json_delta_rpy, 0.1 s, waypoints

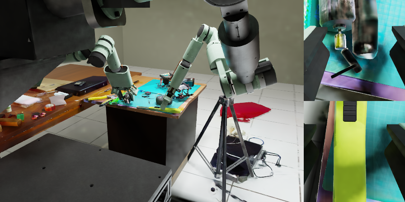R 495 -109 32, -8 41 -91, 98 21 1, 46. L 496 80 33, 56 13 -82, 24 -97 1, 43. Camera -424 -506 422, 84 42 -35, 45 -90 0

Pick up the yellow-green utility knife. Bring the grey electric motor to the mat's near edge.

{"right": {"position": {"x": 0.1, "y": -0.2, "z": -3.9}, "rotation": {"roll": -0.1, "pitch": 0.5, "yaw": 0.4}, "grip": 0.60}, "left": {"position": {"x": 1.2, "y": 0.0, "z": -4.1}, "rotation": {"roll": 0.3, "pitch": 0.0, "yaw": 0.3}}}
